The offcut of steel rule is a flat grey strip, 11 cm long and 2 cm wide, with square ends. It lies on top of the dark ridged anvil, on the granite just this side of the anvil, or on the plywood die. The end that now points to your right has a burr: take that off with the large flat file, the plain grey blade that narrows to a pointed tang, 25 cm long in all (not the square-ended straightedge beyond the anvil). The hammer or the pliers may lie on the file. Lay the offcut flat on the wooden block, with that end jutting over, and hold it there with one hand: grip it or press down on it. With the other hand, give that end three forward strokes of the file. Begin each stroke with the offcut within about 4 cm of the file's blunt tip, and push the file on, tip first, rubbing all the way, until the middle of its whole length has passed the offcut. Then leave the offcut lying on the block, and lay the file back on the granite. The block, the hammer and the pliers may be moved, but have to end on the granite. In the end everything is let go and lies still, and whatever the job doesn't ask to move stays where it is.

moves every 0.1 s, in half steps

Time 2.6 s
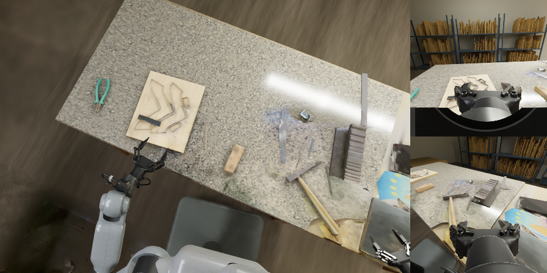C576 R674813231479558579596499526090e622789114 L463809317546526585588501453089e411819173

L497504507499506504460
L493508514496514509460
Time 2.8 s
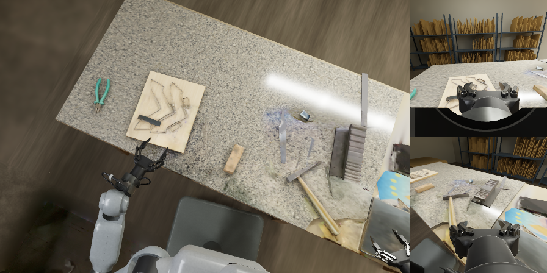C576 R674813231479558579596499526090e622789114 L464809317547526584587501451080e410819174

L483514524494520518460e414424547
L480516529492524520476e402400560
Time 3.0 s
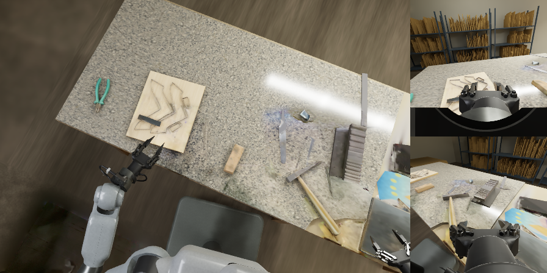C576 R674813231479558579596499526090e622789114 L462810320553532578581506442045e400810180

L477524527490528522487
L474524530490528522495
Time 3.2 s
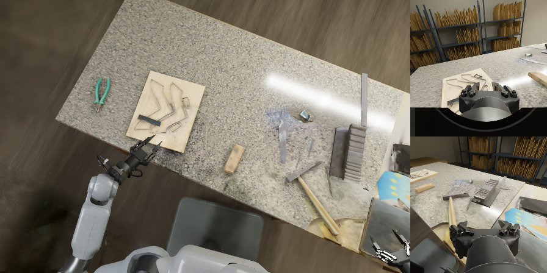C576 R674813231479558579596499526090e622789114 L461812322559539571574510433037e392801187

L472520532491528524500e443410578
L476518532491528524500e450406580
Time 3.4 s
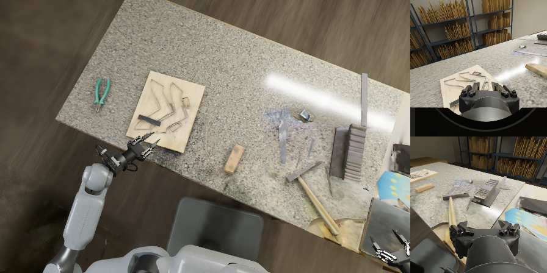C576 R674813231479558579596499526090e622789114 L460814325563546563565514425036e387792195

L476520532491526524500
L476520530490526522500
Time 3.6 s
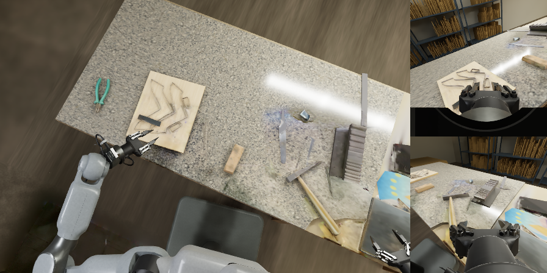C576 R674813231479558579596499526090e622789114 L458815327564552557558516420036e384786201

L476518530490528522500
L476522530490528522500
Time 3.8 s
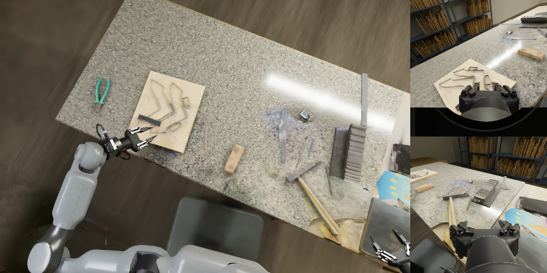C576 R674813231479558579596499526090e622789114 L457817330566560546544518412036e382776212

L476522530491528524500
L476522530489528525500
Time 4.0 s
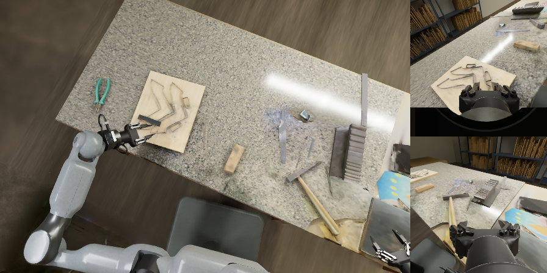C576 R674813231479558579596499526090e622789114 L455819333565567536533519407036e382768221

L476520530490528522500
L476520530490526522500
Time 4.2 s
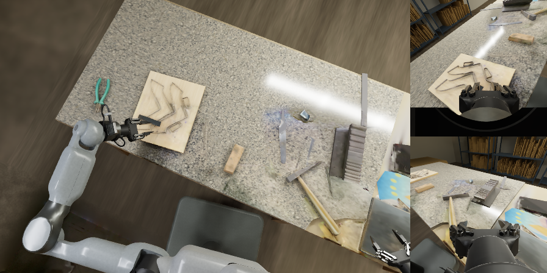C576 R674813231479558579596499526090e622789114 L453820335563573527521518404036e384760230

L473522528489526525500
L478520529491528524500
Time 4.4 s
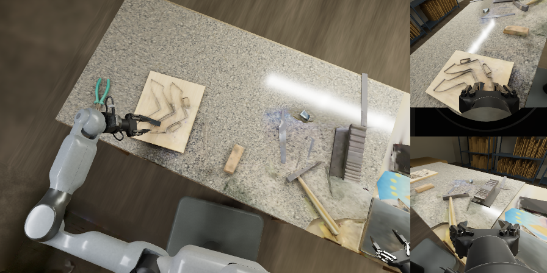C576 R674813231479558579596499526090e622789114 L452822338559579518509516402036e388753239

L476520530490526522500
L473522528490526522500
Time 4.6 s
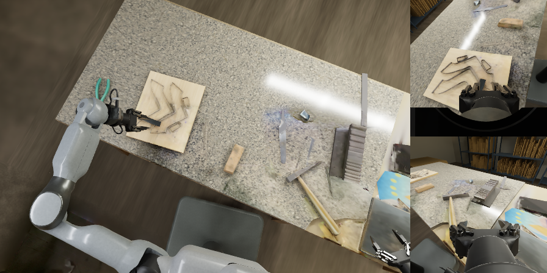C576 R674813231479558579596499526090e622789114 L450824340554584509497513401036e393747247

L476520530490526522500
L478518529492524522500
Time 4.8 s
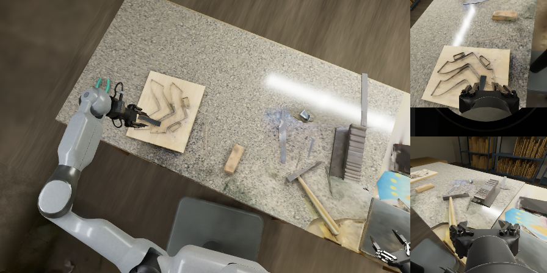C576 R674813231479558579596499526090e622789114 L449825342549587503488510401036e397744254

L482514522495516515500
L483512516494512511500
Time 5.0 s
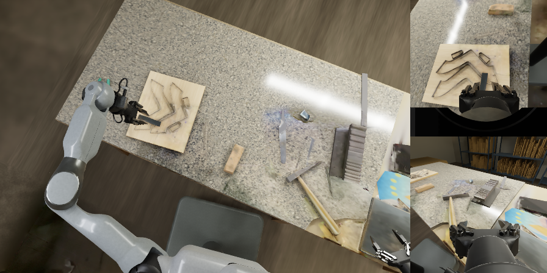C576 R674813231479558579596499526090e622789114 L447827345543590497480507402036e403742260

L484512514494512511500
L491508514496512511500e540480534
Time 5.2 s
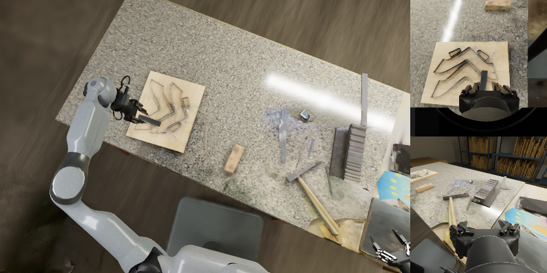C576 R674813231479558579596499526090e622789114 L446828346539592494475504403036e406741264

L490508512498510509500e537480531
L488506509497506507500
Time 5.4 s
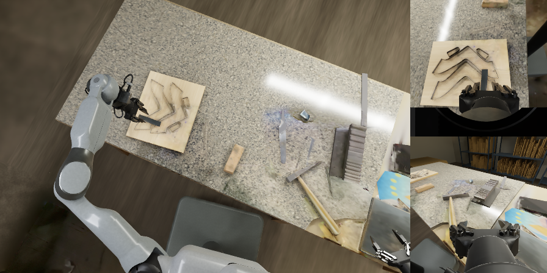C576 R674813231479558579596499526090e622789114 L446829347537593492471503404036e410739267

L488504511497506507500
L490508510498508509500
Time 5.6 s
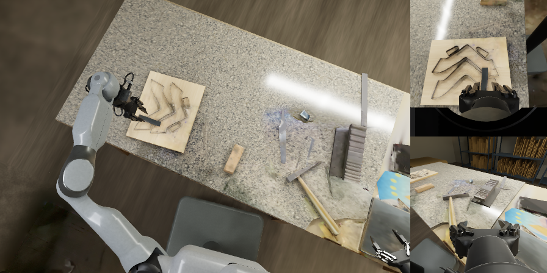C576 R674813231479558579596499526090e622789114 L445829348534593490469501405036e412739268

L493506508497506507500
L495502503e517490511
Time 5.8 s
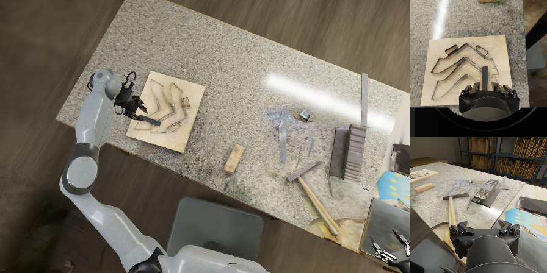C576 R674813231479558579596499526090e622789114 L444829349532594488467500406036e414738270

Le509490504
L496500501
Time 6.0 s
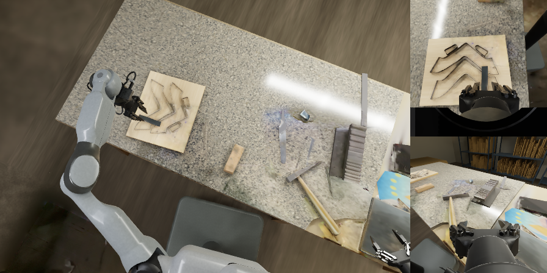C576 R674813231479558579596499526090e622789114 L444830349532594488467499406036e415738271

hold
hold
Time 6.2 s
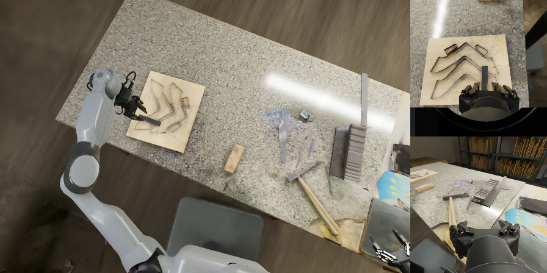C576 R674813231479558579596499526090e622789114 L444830349532594488467499406036e415738271

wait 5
L510520498500502500500
L520538496
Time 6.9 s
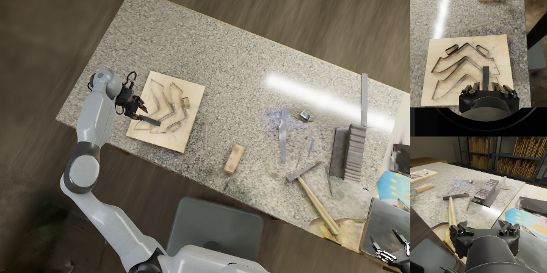C576 R674813231479558579596499526090e622789114 L445830349532594489467500406036e415738271

L517550492
L509550494498504500500
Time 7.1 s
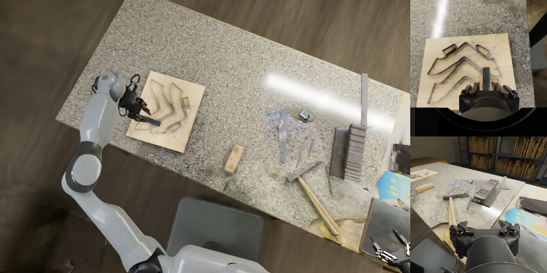C576 R674813231479558579596499526090e622789114 L447836349532594488466500406036e415739272

L503536495
L500522498e511494506
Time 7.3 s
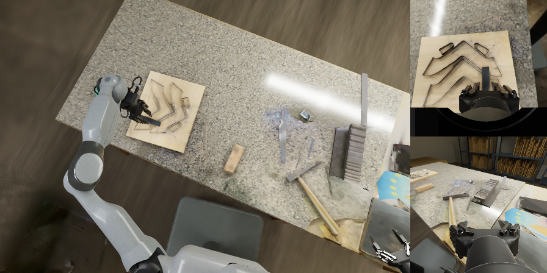C576 R674813231479558579596499526090e622789114 L447839348532594488465500406036e416740272

L498508500500500500463e509488504
L496502499500500502463
